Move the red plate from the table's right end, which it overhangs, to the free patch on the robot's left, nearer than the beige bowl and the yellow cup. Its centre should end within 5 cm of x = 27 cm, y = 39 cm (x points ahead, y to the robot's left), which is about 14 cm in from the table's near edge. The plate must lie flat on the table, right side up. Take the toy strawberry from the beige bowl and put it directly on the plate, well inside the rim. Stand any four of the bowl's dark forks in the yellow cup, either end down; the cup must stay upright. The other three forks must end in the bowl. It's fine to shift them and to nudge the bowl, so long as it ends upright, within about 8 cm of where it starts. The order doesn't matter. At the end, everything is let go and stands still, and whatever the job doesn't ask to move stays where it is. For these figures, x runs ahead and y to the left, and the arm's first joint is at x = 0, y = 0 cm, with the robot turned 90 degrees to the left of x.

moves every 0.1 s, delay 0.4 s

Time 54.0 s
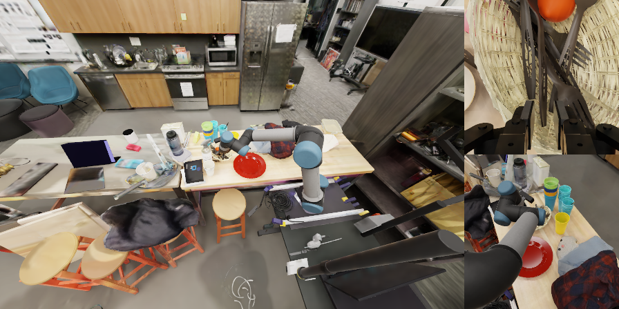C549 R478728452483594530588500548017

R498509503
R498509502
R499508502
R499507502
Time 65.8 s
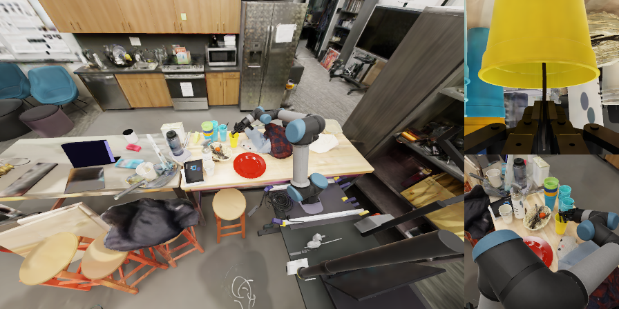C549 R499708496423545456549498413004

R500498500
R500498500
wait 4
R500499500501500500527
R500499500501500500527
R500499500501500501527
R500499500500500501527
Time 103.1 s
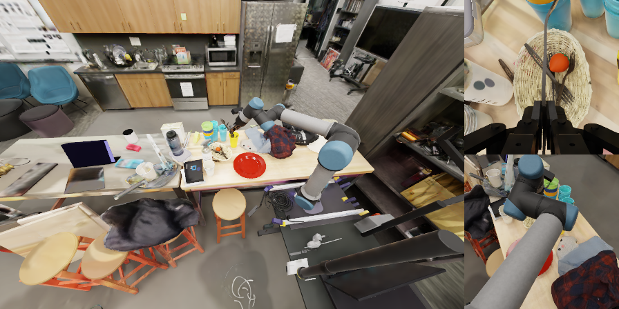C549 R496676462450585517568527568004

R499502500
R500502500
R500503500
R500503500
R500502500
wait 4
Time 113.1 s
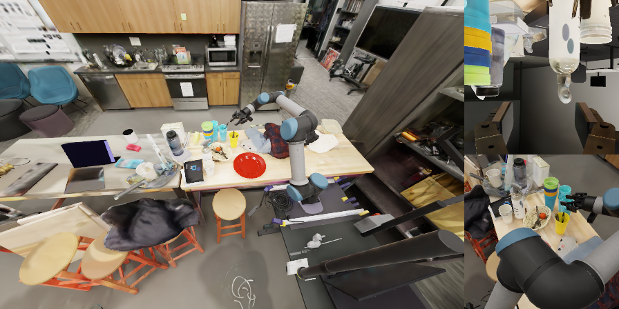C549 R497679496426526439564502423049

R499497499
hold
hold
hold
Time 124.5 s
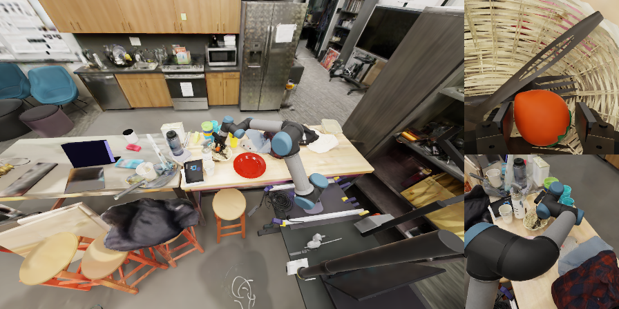C549 R467739479468594485434489574048

R501499500500500500463
R500499500500500500463
hold
hold
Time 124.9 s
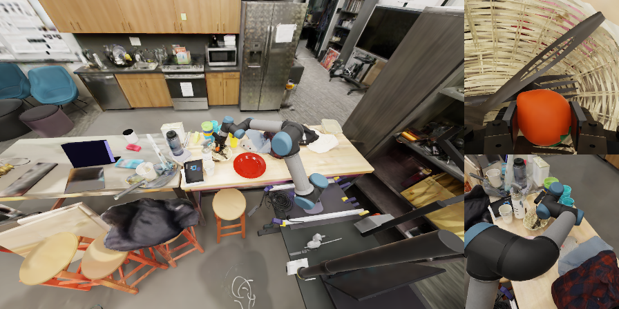C549 R467740479468594485434489574037

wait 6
R501493501
R502487501
R504474502
R505463503
R506448504
R507437504
R507428504
R507423503
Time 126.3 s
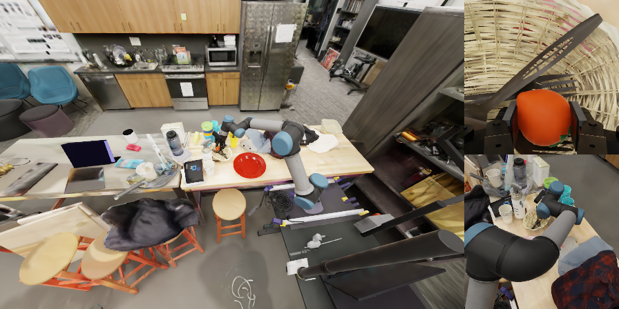C549 R468736479468594485434490574037

R505440502
R504458501
R502476501
R501487501
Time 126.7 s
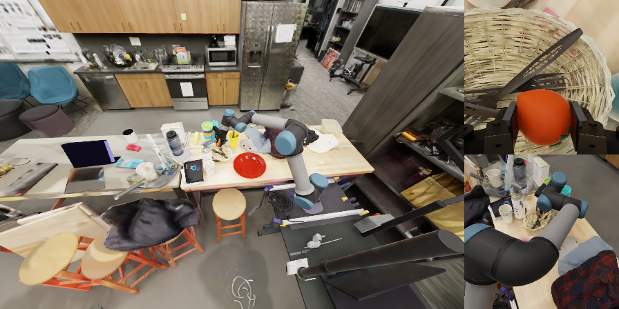C549 R470721480468594485434490574037

R500494501
R500496500
R499498500
hold
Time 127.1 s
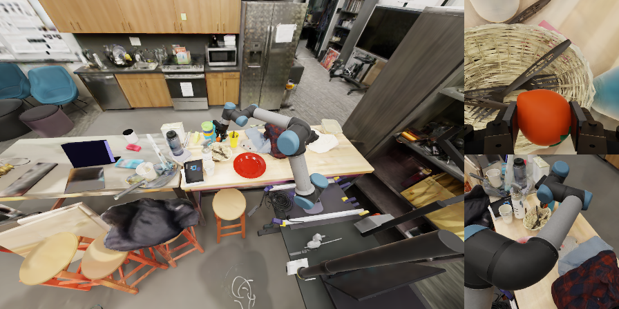C549 R471711480468594485434490574037

hold
hold
hold
hold
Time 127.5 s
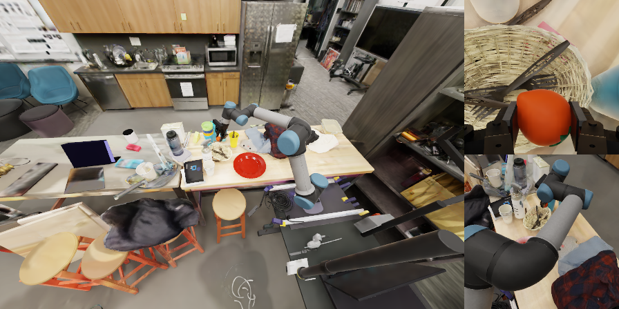C549 R471710480468594485434489574037

R503501499
R510501496
R522502491
R537503484
R552506476
R566509468500499500490
R577514459
R586519451500498500490
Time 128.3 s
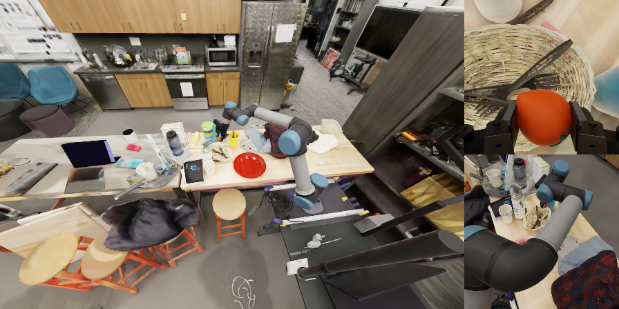C549 R474710479468593485434489574037

R592524443
R595530437500498500490
R594534433
R590538432500498500490
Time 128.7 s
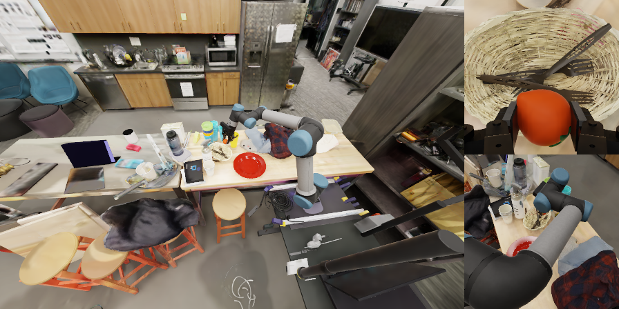C549 R490712471468593485433489574037

R583539435
R573538440
R560533449
R544526461
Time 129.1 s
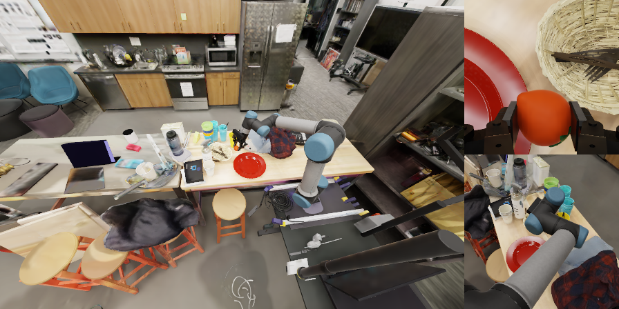C549 R512719457468593484432489572037

R529518475
R517512485
R509507492
R505504496
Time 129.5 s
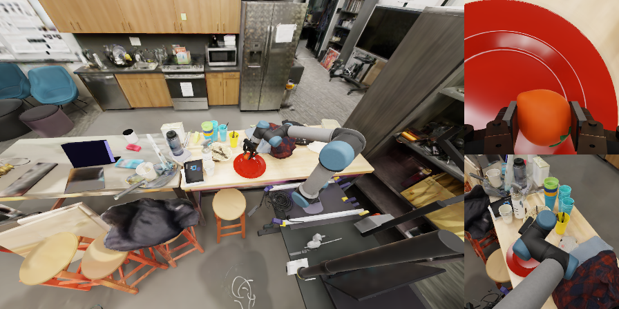C549 R529727443468593484431489572037

R503503498
R502502499
R501502499
hold
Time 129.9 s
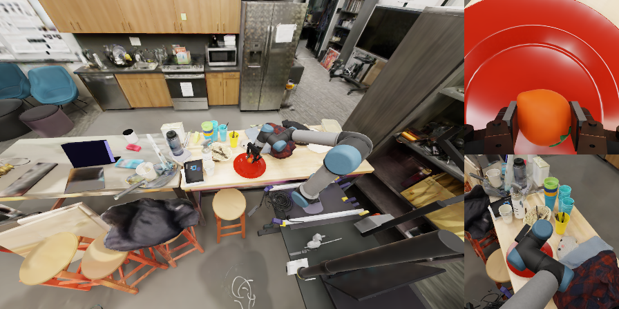C549 R533729440468593484431489572037

hold
hold
hold
hold
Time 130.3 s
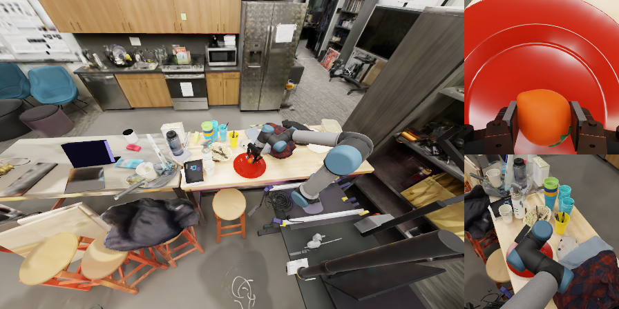C549 R533730440468593484431489572037

R500504500
R500508500
R500511500
R500513500
R500513500
R500512500
R500511500
R500511500
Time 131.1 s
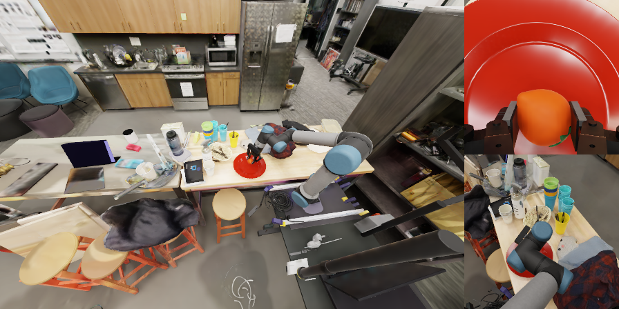C549 R533731440468593484431489572037

R500510500
R500509500
R500508500
R500508500
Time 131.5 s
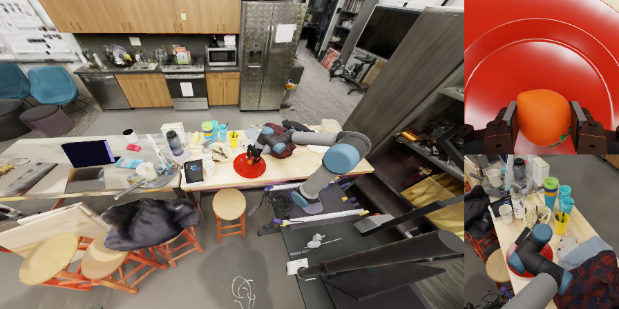C549 R533734440468593484431489572037

R500507500
R500507500
R500506500
R500506500
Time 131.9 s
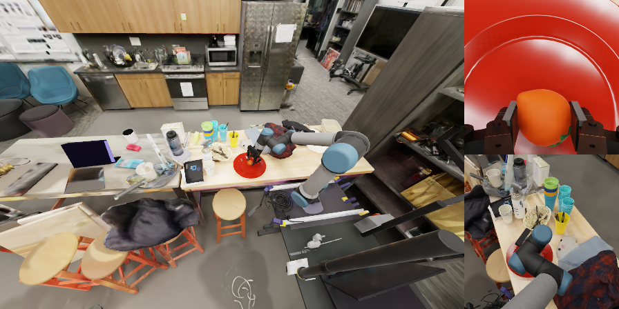C549 R533736440468593484431489572037

R500506500
R500506500
R500506500
R500505499
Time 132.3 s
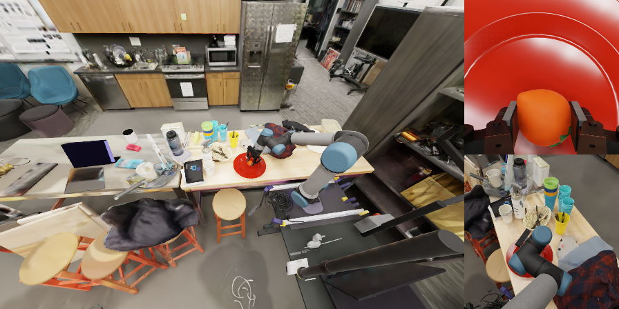C549 R533737440468593484431489572037

R500505499
R500505499
R500505500
R500505500
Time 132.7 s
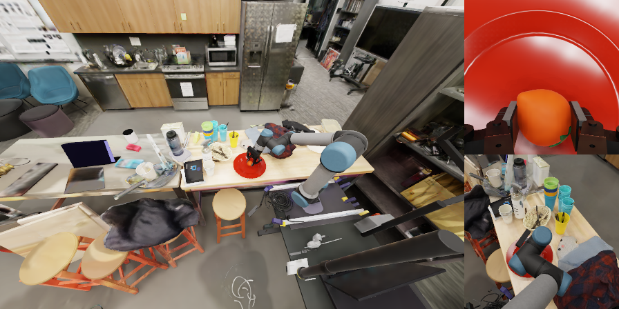C549 R533738440468593484431489572037

R500504500
R500503499
R500502499
hold
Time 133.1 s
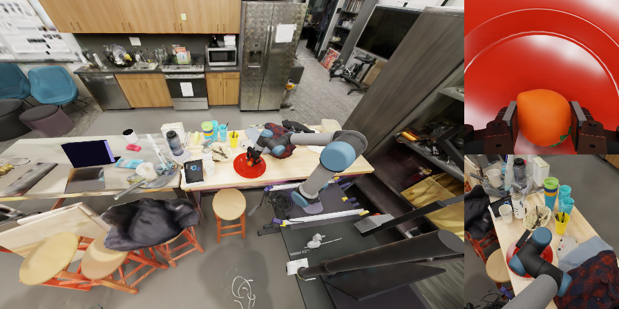C549 R533739440468593484431489572037

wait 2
R500501500500499500527
R501501500500499500527
R501501500500499500527
R501501499500499500527
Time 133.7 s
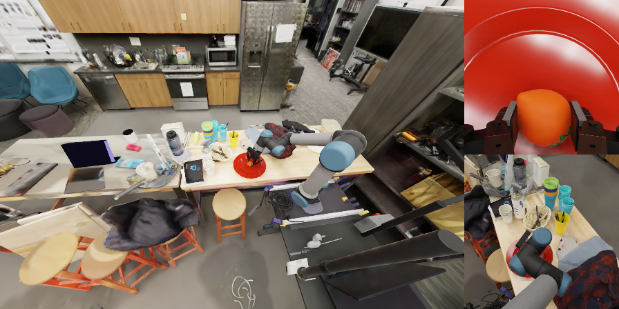C549 R533739440468593484431489572037

R501501499500500500524
R500500500500500500508
hold
hold
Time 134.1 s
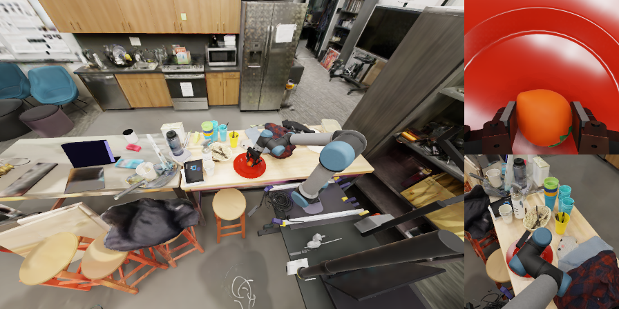C549 R533740440468593484431489571056

hold
hold
hold
hold
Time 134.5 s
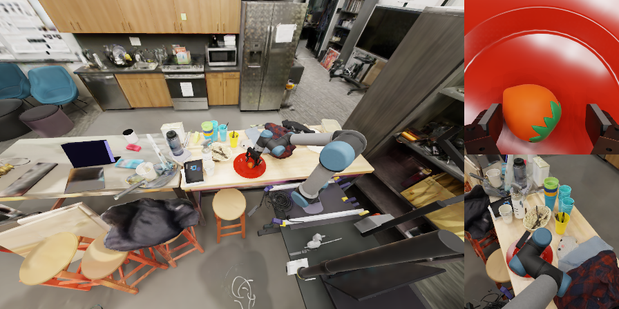C549 R533740439468593484431489571064

hold
R501490501
R503480502
R506462503
R509446504
R511430505
R513418505
R514410505
R511429503
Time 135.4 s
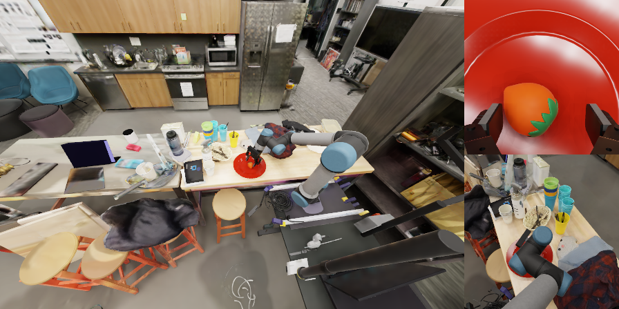C549 R534734440468593484431489571064

R511427503
R508448502
R506464501
R504478500
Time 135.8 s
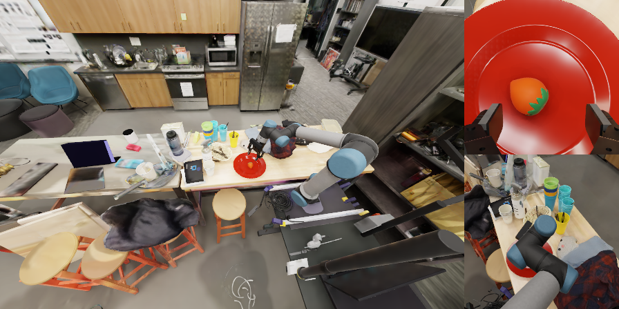C549 R537715442468593484431489571064

R503489500
R502494499
R501497499
R501498499
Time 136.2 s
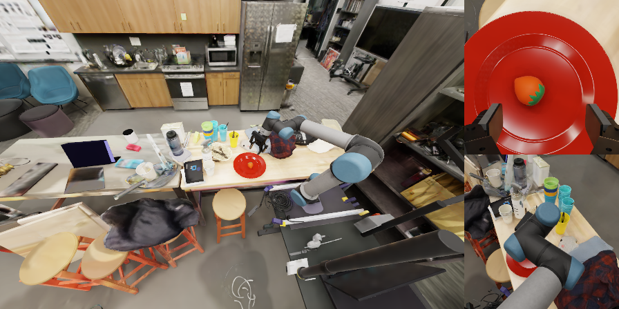C549 R538704443468593484431489571064

hold
hold
hold
hold
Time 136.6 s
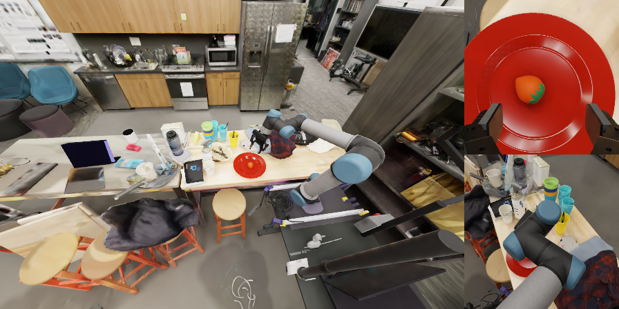C549 R539702443468593484431489571064

hold
hold
hold
hold
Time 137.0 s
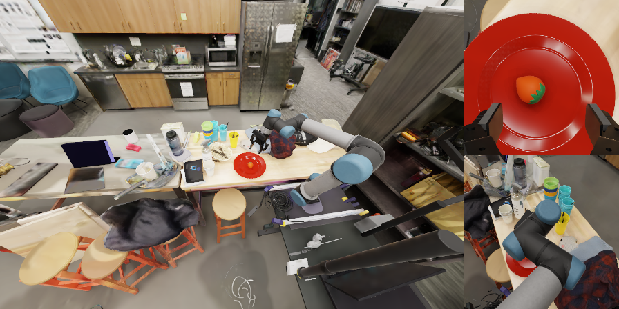C549 R539702442468593484431489571064

hold
hold
hold
hold
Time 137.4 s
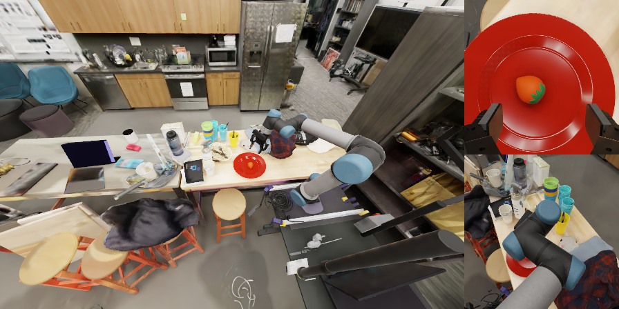C549 R539702442468593484431489571064

hold
hold
hold
hold
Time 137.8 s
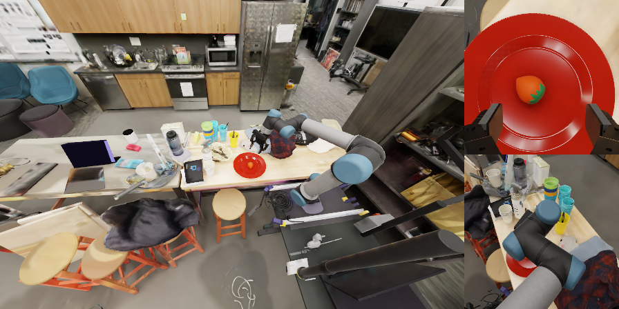C549 R539702442468593484431489571064

done
